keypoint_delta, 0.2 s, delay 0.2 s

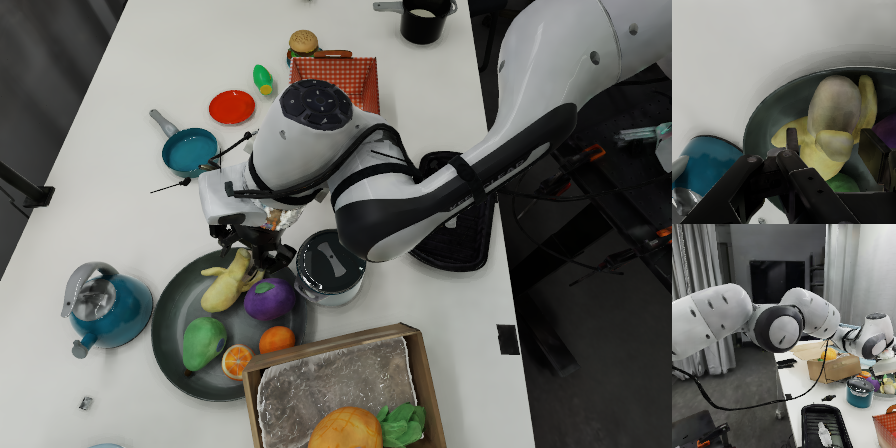R -156 598 240, -41 91 -11, 83 32 -46, 50. Camera 677, 0 89 45, 100 0 0

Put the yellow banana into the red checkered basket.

R501501500536513482465485521
